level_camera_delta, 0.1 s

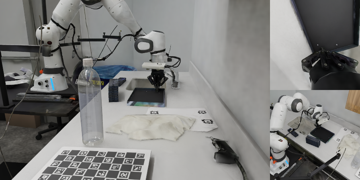R 134 366 1260, 0 100 0, -89 0 45, 4. Camera 387, 0 28 96, 100 1 0

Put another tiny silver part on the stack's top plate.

R467457495500516501496
